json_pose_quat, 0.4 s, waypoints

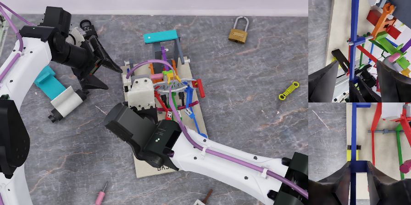R 294 49 131, 72 14 -68, 18 -98 -1, 24. L 427 137 134, 16 -61 -78, 44 -66 61, 60. Camera 5 6 868, 42 1 -91, 0 -100 -1
{"right": {"position": [0.294, 0.049, 0.131], "rotation": [0.044, -0.913, -0.081, -0.398], "gripper": 0.024}, "left": {"position": [0.427, 0.137, 0.134], "rotation": [0.334, 0.911, 0.242, 0.001], "gripper": 0.060}}

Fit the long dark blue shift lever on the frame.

{"right": {"position": [0.290, 0.051, 0.121], "rotation": [0.039, -0.896, -0.079, -0.436], "gripper": 0.000}, "left": {"position": [0.428, 0.137, 0.134], "rotation": [0.337, 0.910, 0.243, 0.003]}}
